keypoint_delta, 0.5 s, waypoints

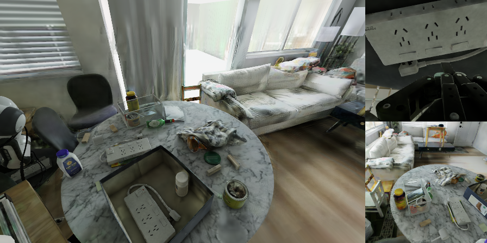R -1023 807 636, -26 89 38, -84 -2 -54, 0. Camera 597, 1 58 81, 100 -1 0

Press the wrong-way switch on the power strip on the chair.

R494496499491499496499498500
